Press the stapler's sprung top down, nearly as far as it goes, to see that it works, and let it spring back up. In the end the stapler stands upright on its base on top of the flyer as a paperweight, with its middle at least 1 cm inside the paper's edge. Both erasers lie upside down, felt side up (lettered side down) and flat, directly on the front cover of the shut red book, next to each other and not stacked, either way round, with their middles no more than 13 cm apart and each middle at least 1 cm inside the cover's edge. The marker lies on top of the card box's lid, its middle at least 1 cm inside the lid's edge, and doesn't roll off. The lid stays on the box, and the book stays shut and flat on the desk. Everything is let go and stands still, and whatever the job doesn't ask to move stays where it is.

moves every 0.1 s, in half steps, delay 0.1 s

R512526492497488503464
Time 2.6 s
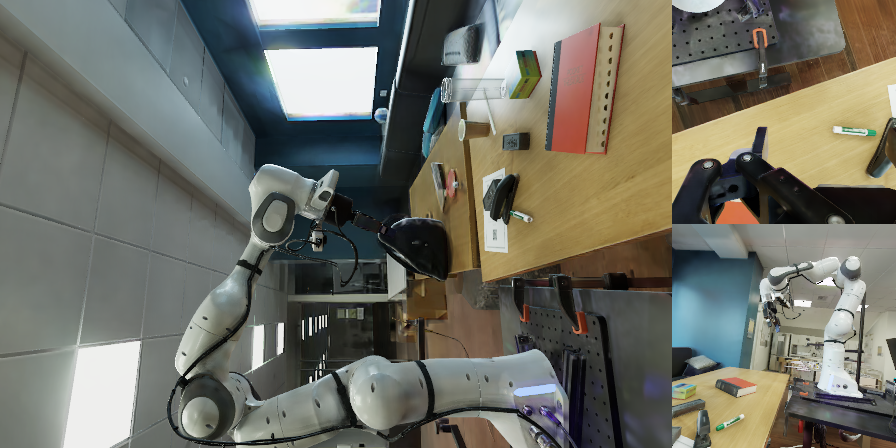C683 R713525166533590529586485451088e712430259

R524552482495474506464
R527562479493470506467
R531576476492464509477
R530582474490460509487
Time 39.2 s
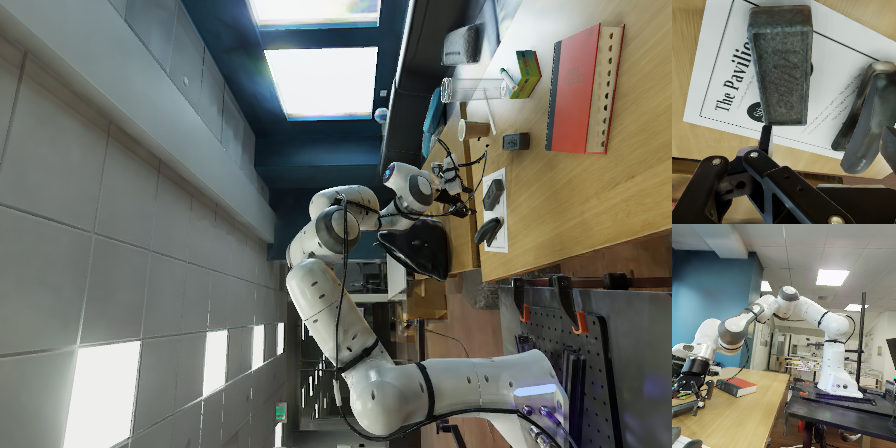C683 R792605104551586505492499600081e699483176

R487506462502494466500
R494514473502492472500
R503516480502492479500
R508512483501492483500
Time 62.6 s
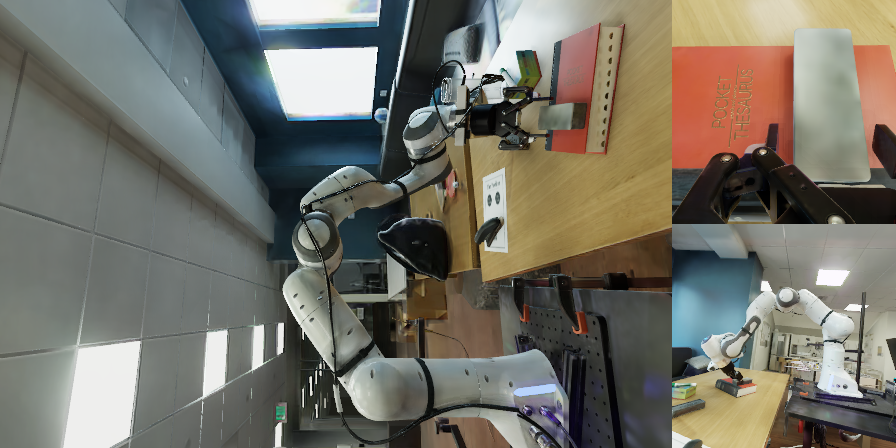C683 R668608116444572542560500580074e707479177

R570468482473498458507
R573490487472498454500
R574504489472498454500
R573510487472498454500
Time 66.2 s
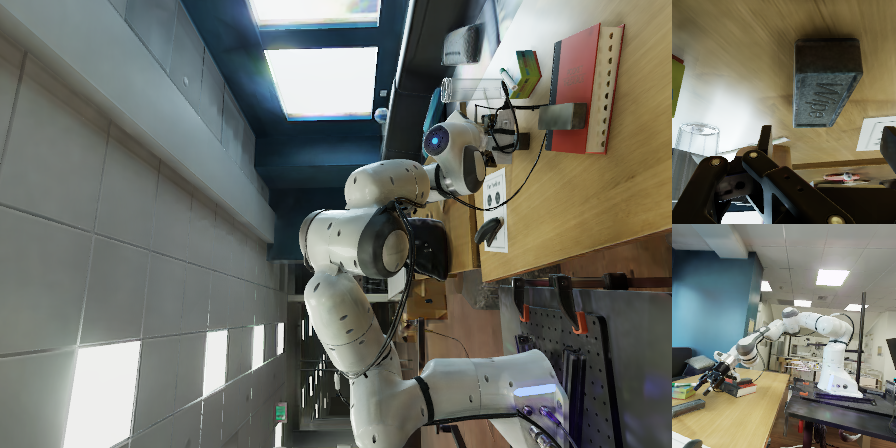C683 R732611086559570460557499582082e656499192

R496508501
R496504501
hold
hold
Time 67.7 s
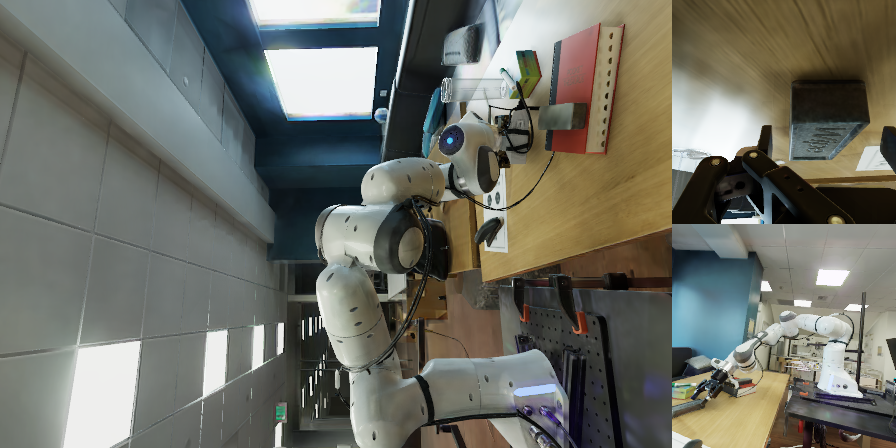C683 R734621085558571461556499583082e659506189

R507518489
R506512492
R504508493
R505504494
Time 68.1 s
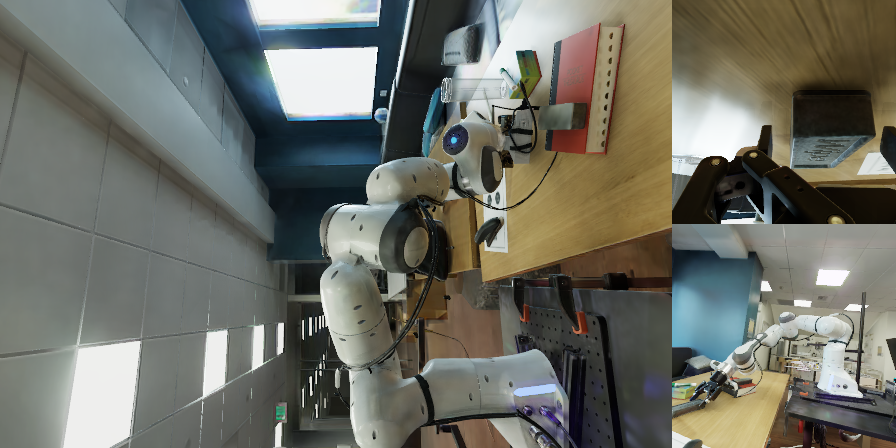C683 R735623085558571461556499583082e659509188

R503504495
R503504495
R503504497
R503502497
hold
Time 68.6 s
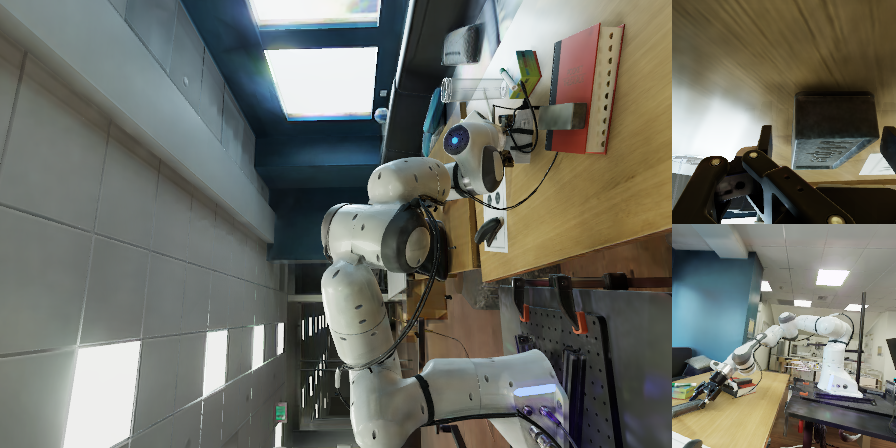C683 R735623084558571461556500583082e660509188

hold
hold
hold
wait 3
R501498502500500500460
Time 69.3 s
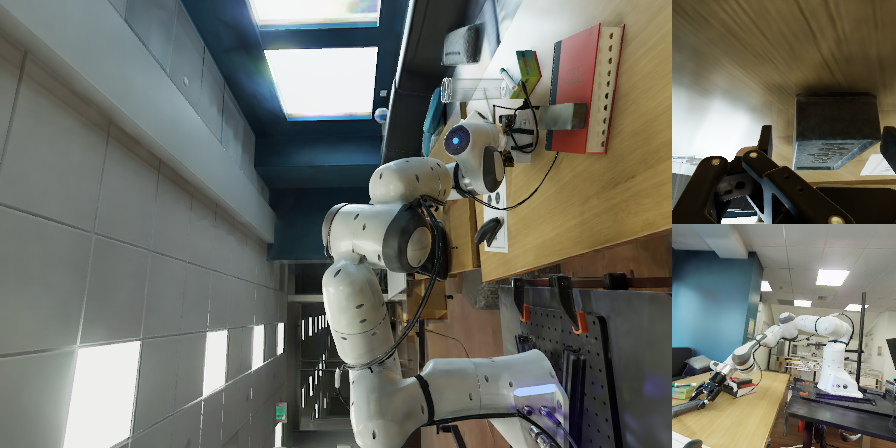C683 R735623084558571460557500582082e660510188

R501498502500500500460
R501498502500500500460
R501498502500500500460
R501498502500500500460
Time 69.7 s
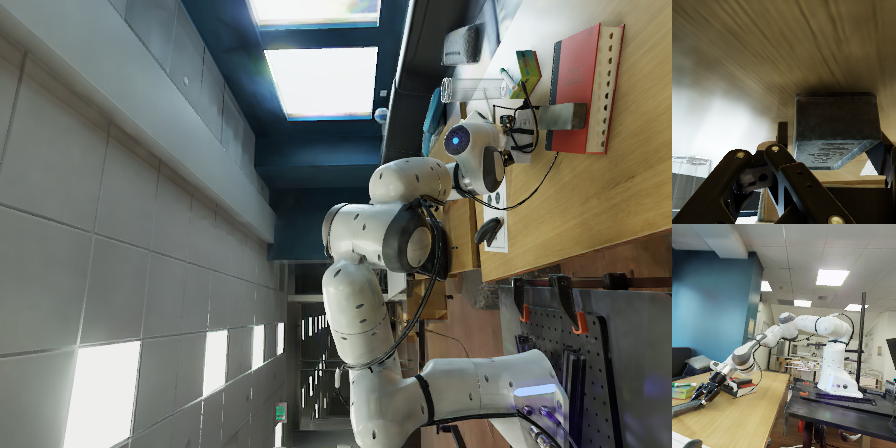C683 R735623084558571460557500582055e660510188

R501498502500500500460
R499454502501500502460
R494408502502500501460
R475372507510500512490
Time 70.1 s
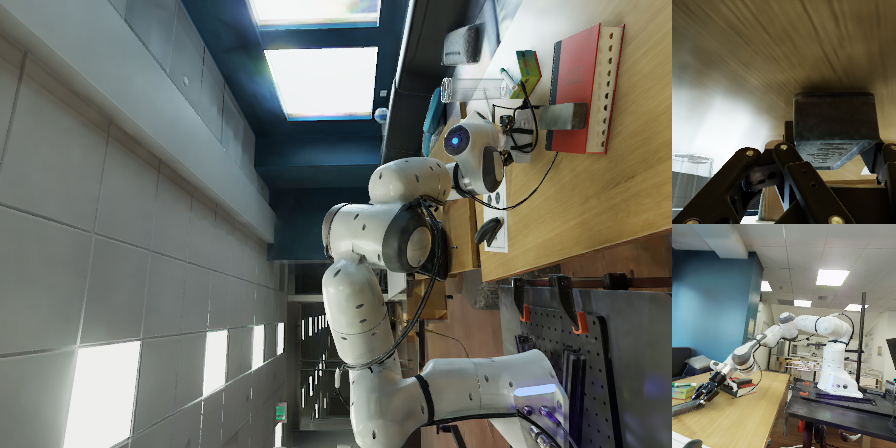C683 R735622083558571460557501582050e660508188

R453350518518500520490
R425368535528500531490
R407390546537502541490
R396424550541504548490
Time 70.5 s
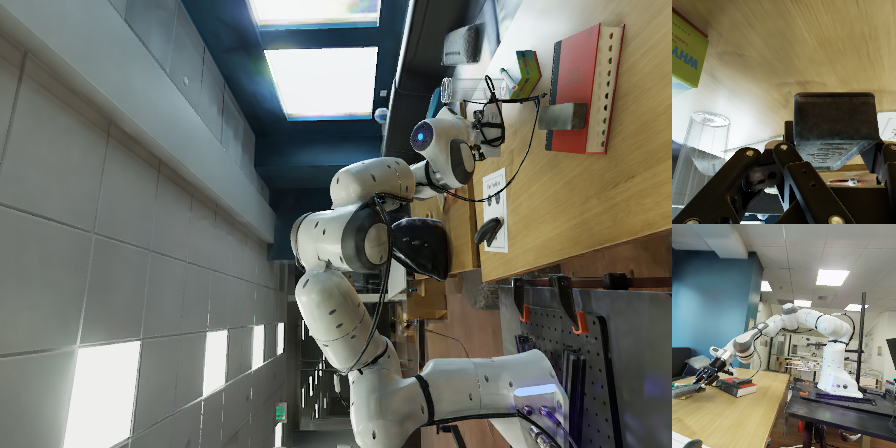C683 R730604081553576462556503583050e663491189

R391446549542506550490
R392460544542508550490
R395468539539508549490
R395472533539508547490
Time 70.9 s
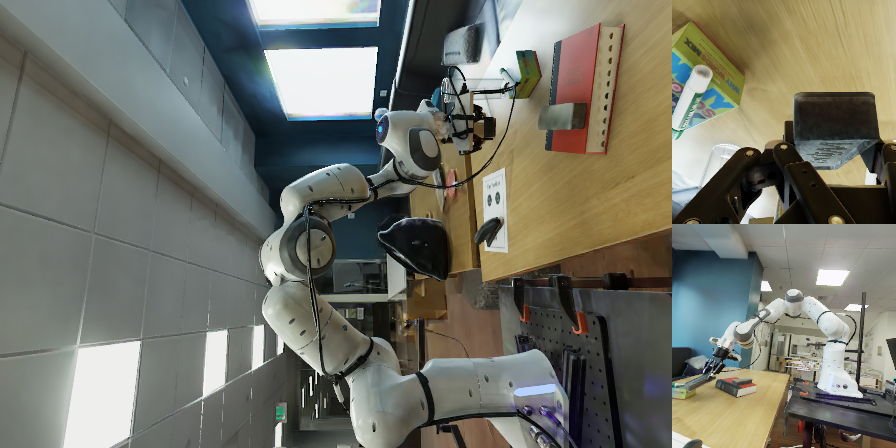C683 R716597086533591476555502583050e674471191

R396474529537508547490
R395476527537508547490
R395478527537508547490
R395478527537508547490
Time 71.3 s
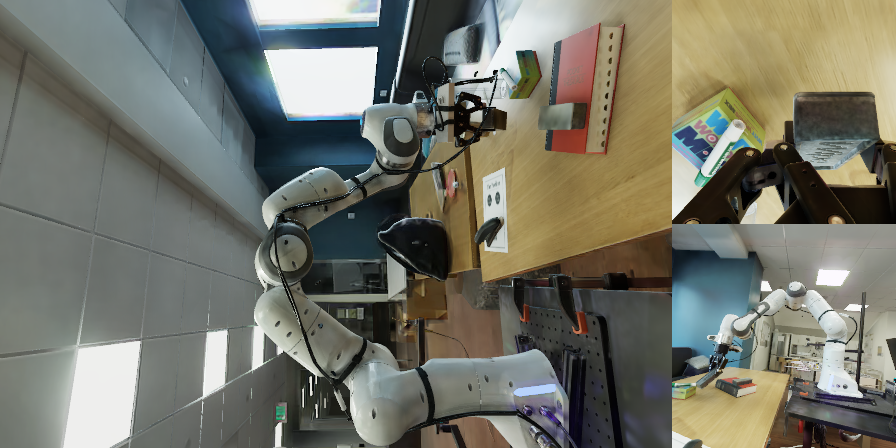C683 R702594089511599491556501583050e685463191

R397478526536508546490
R399478524536508546490
R400478523536508546490
R400482521534508546490
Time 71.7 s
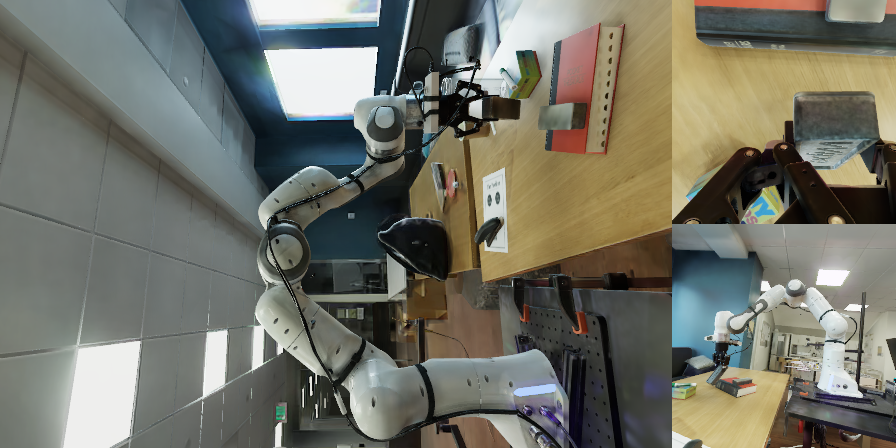C683 R687591092488599507556501583050e691463188

R403488518534508546490
R403494516534510544490
R405496516536510544490
R406498515534510544490
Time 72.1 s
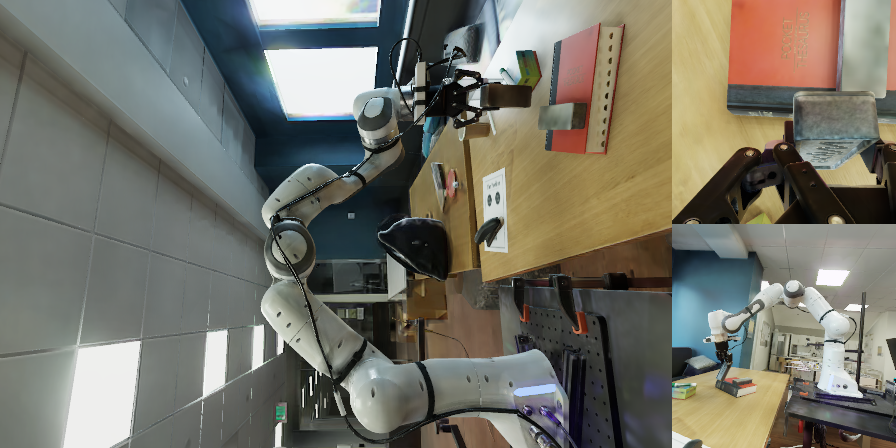C683 R673587095466591522557501582050e696467185

R414498513533508540490
R432502510527508534490
R450514506520508525490
R462524505516508518490
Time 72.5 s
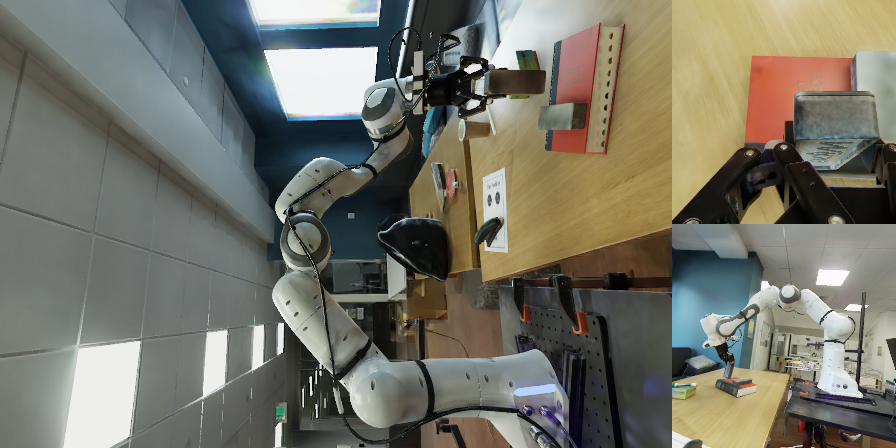C683 R661586097451580534557500582050e699474179

R471528507513508515490
R476526509512508513490
R480524510510508512490
R482520509509508510490
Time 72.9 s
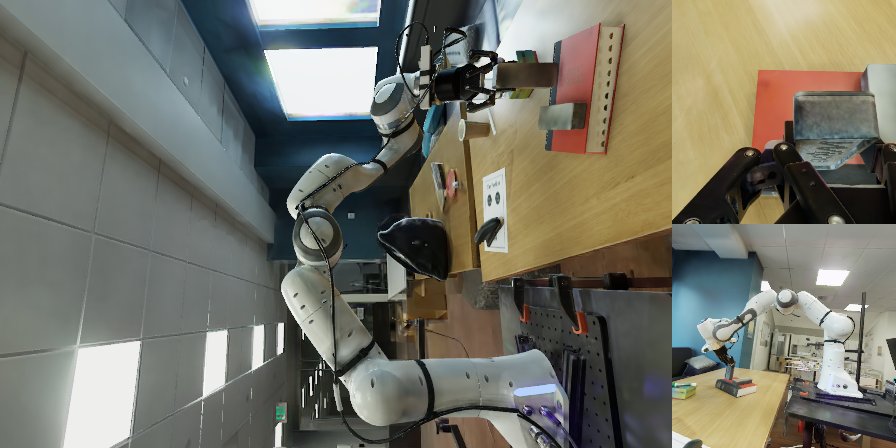C683 R657589097446575538558500582050e701481176

R484518511509508510490
R486512510509508508490
R491512511507506508490
R493512511506506507490
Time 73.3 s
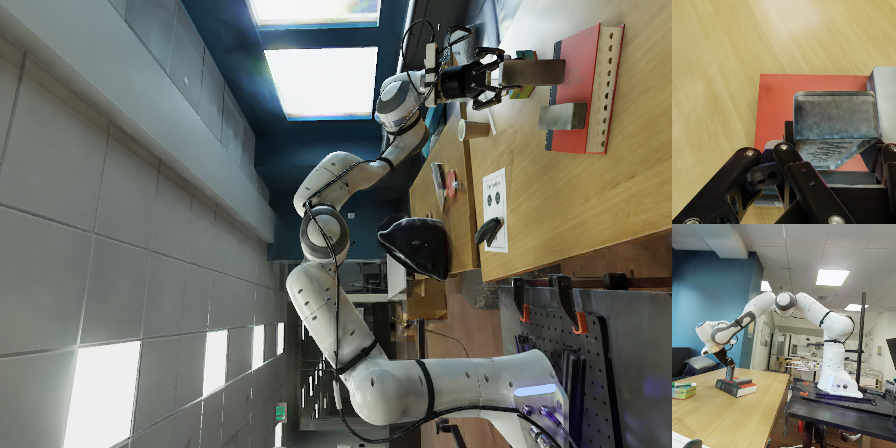C683 R655592097444573540558500582050e701484175

R495510512506506505490
R495506512506508505490
R495506512506508505490
R496506514505508503490
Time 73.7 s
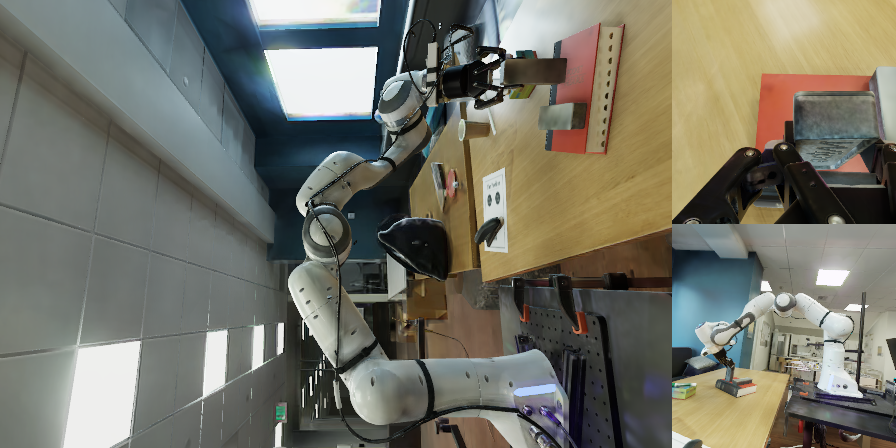C683 R655592096443572540558500582050e701486174

R498506513505506503490
R498506515505506503490
R498506513503506503490
R498506509
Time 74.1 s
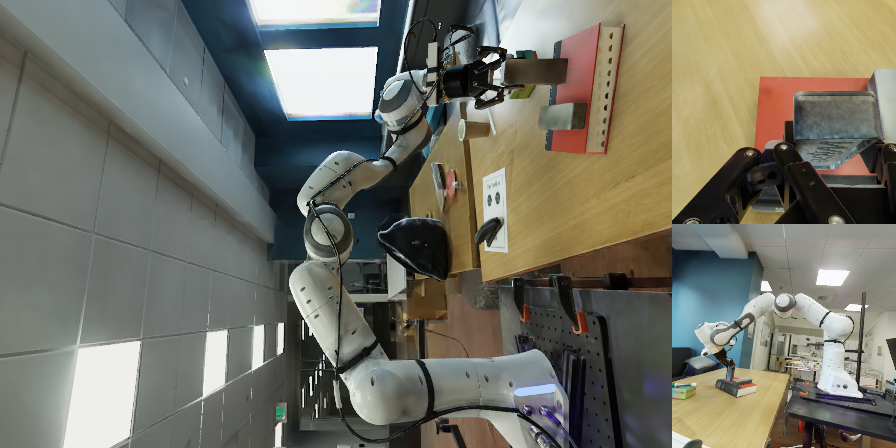C683 R655592097443571541559500581050e701486174

R500506506
R501506504
R501506504
R501506504
